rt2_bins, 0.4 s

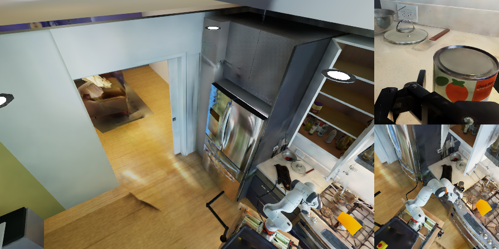R 695 -188 85, 98 8 -19, 9 -100 1, 88. Camera -1034 161 2027, 58 49 -65, 65 -76 0

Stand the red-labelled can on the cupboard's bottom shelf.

0 129 128 128 128 128 128 0
